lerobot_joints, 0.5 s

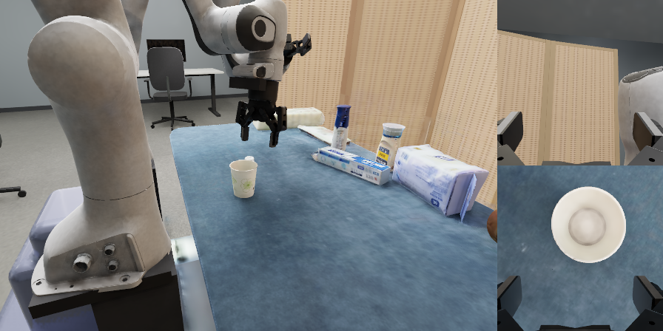R joints -4 -9 34 -153 5 137 130, 329 -70 138, -12 -9 -99, -50 87 -2, 85. L joints -16 24 25 -125 -97 50 96, 478 48 391, -17 -88 44, -98 18 0, 85. Camera 48 -731 375, 33 86 -39, 93 -36 0
{"right_j1.pos": -4.1, "right_j2.pos": -8.7, "right_j3.pos": 34.3, "right_j4.pos": -152.8, "right_j5.pos": 5.5, "right_j6.pos": 136.8, "right_j7.pos": 130.4, "right_grip.pos": 100, "left_j1.pos": -15.7, "left_j2.pos": 23.7, "left_j3.pos": 25.3, "left_j4.pos": -124.5, "left_j5.pos": -96.8, "left_j6.pos": 50.5, "left_j7.pos": 96.1, "left_grip.pos": 100}

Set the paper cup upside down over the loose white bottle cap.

{"right_j1.pos": -4.6, "right_j2.pos": -4.2, "right_j3.pos": 35.0, "right_j4.pos": -150.1, "right_j5.pos": 3.6, "right_j6.pos": 135.7, "right_j7.pos": 132.2, "right_grip.pos": 100, "left_j1.pos": -15.7, "left_j2.pos": 23.7, "left_j3.pos": 25.3, "left_j4.pos": -124.5, "left_j5.pos": -96.8, "left_j6.pos": 50.5, "left_j7.pos": 96.1, "left_grip.pos": 100}
